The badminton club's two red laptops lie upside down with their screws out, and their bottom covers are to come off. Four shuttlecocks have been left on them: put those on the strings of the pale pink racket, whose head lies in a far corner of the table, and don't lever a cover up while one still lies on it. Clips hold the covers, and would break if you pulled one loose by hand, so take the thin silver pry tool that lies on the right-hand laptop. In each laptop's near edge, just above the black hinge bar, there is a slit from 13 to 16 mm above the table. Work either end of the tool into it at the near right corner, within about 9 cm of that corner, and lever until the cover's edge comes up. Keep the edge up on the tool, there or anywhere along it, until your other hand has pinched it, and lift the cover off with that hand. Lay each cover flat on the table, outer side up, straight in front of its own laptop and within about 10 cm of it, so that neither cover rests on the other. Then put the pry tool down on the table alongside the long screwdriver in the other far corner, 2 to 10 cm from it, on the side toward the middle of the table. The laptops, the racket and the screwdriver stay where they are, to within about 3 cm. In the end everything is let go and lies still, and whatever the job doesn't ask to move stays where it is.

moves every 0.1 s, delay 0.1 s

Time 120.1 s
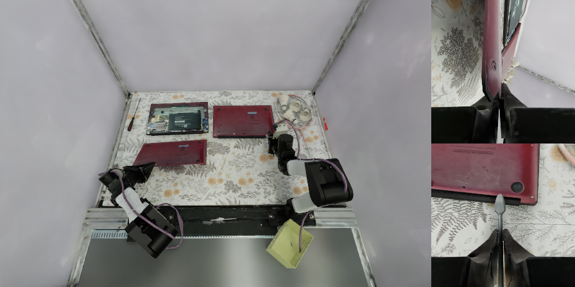C559 R564731391488546588599501513006 L422719356524542588492411544003

R502507500 L491478510511501508498
R502507500 L491484509509501509498
R501505500 L492489507508500509498
L492492506506500509498
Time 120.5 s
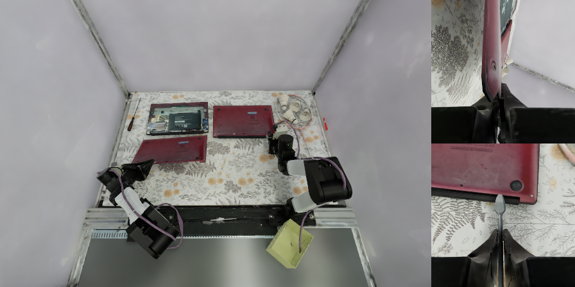C559 R565733391488546588599500513006 L422715357525537589493409540003

L493494505505500507498
L495497504503500506498
L496499502502500504498
L498501501
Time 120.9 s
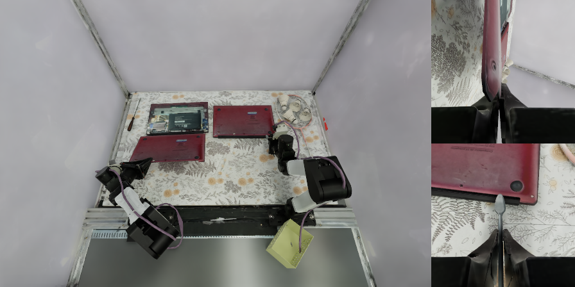C559 R565733391488546588599500514006 L420713359523535591498407536003

L499502500
L499502500
hold
hold
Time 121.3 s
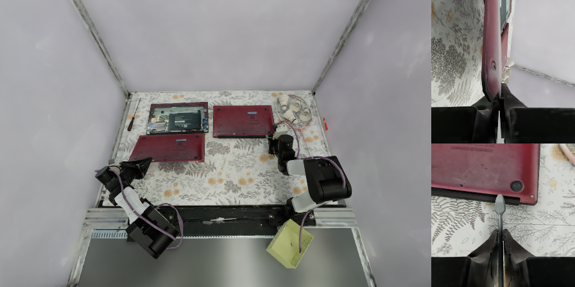C559 R565733391488546588599500514006 L420714359523535591499407536003

hold
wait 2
R500502499 L499507500498499500498
R500504499 L499514501496500500498
R500504499 L498525502493500500498
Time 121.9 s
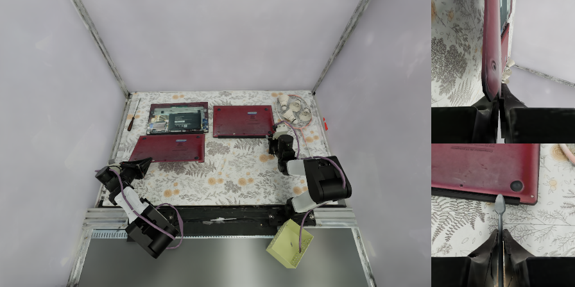C559 R565733391488546588599500514006 L420714359523535591499407536003

R500503500 L497533502492501500498
R500501501 L497539500491500501498
R500501502 L500541497492501502498
R500502502 L502540494493501503498
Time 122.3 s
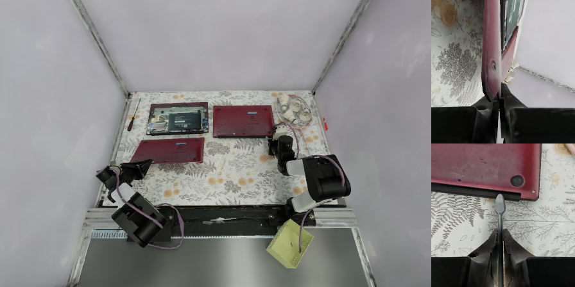C559 R565735390488547587599500514006 L418722360525541588498410543003

R500503502 L503539492491500502498
R500501502 L504538489490498501498
R500500502 L506539487488497500516
R500499503 L506542485486496500516
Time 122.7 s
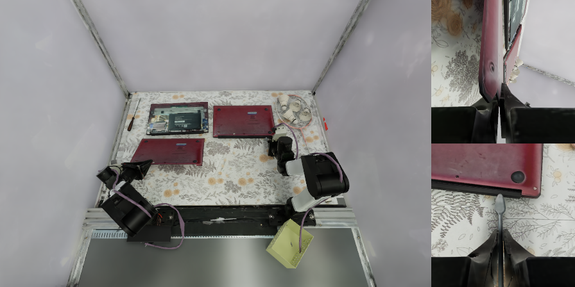C559 R565737390488548587599500514006 L417725361526540588501409541004

R500500503 L507541485485497499514
R500501502 L505529489489498500500
R500501501 L505523491492499501500
R500502501 L505522492493499501500
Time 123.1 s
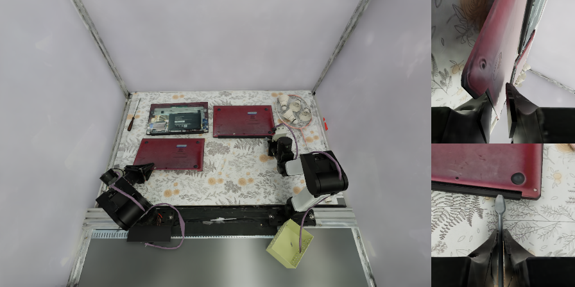C559 R565737390488546588599500514006 L418733358525548584499413550018

R500502500 L505522491493499501500
L506523491492499500500
L507519491493500500500
L507516492494500500500
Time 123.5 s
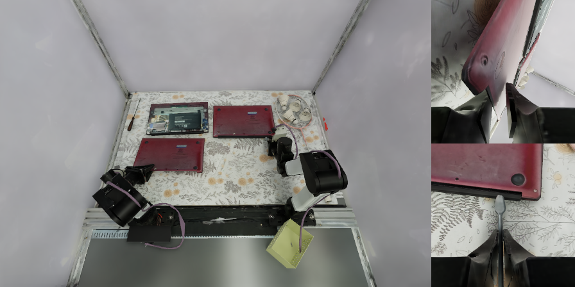C559 R565737391488546588599500514006 L417736358524551583499415552018

L508513492495500500500
L508512492496500500500
L508512492495500500500
L508512492495500500500
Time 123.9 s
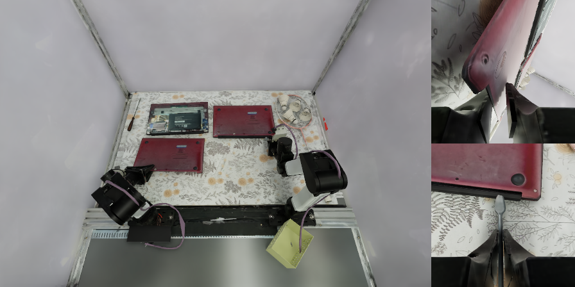C559 R565737391488546588599500514006 L417736358524551583500415553018

L508510493496500499500
L506507495497500499500
L504504497
hold
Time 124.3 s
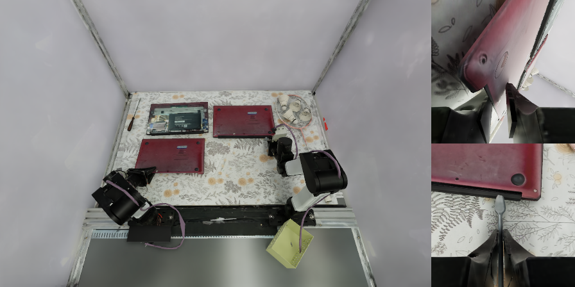C559 R565737391488546588599500514006 L419739356523554581499417556018

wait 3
R500502501 L500499497
R500502503 L500499493
R499503505 L500500488
R499503507 L501500484
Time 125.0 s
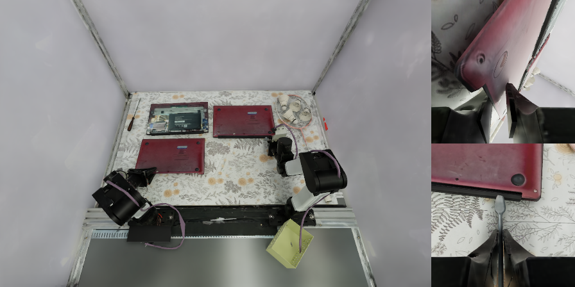C559 R565738391488545588599500514006 L419739355523555580501417556018

R499502508 L502500481499501498500
R499501510 L504499480
R499500512 L505498482499502498500
R498498513 L504497484500502498500
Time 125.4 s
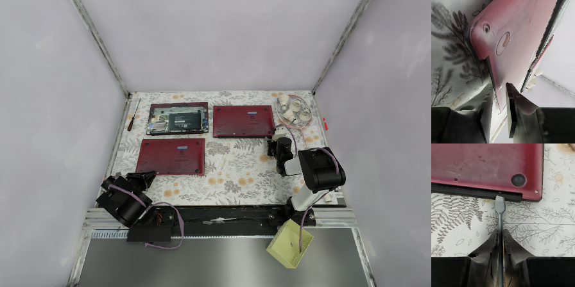C559 R564739392488546588599500514006 L418741350522557579500419559018

R498497513 L504494489502503498500
R499496513 L502494493502502498500
R499495511 L501487496502502498500
R499495510 L499481499502501499500
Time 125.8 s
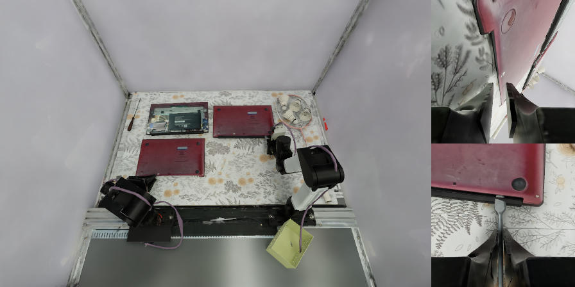C559 R564739394488546588599500514006 L420741346524558578500420559018

R499495508 L497472502503501499500
R499495508 L498468504504500498500
R499495508 L501469504503500496500
R499495508 L504475503502500495500
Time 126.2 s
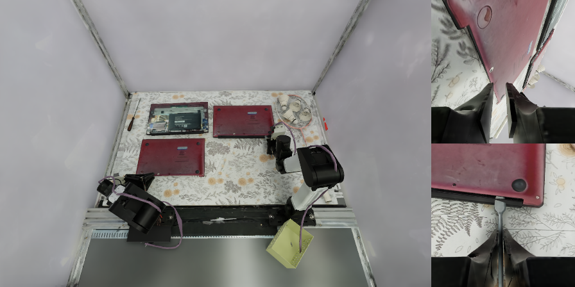C559 R564739394488547588599500514006 L418734347521556580505418557018

R499495507 L504478503501500494500
R500495505 L504481504501500493500
R500496503 L503481505501500494500
R500496503 L502481505502500495500
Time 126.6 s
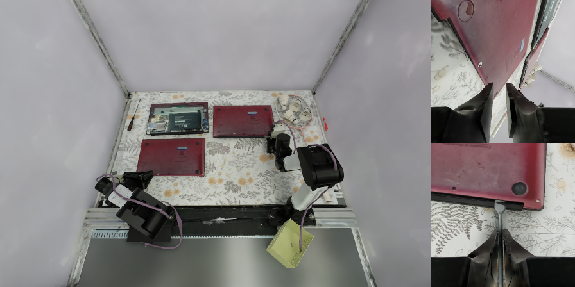C559 R564739395488548587599500514006 L419731348522556580503418557018

R500496502 L501481505502499496500
R500496502 L500481506503499496500
R500496502 L501482506502500496500
R500496502 L500485505502500496500
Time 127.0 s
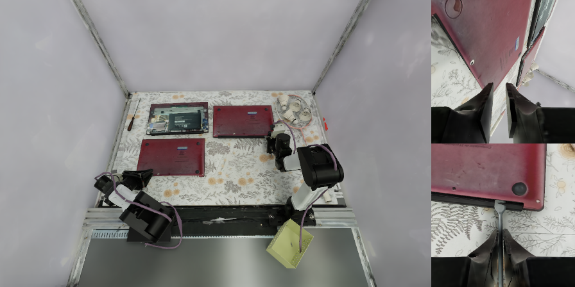C559 R564739395488548587599500514006 L419728349522555581502417556018

R500496502 L500487504502500497500
R500496502 L499489503502499497500
R500496502 L500490502502500497500
R500496502 L500490502502500497500
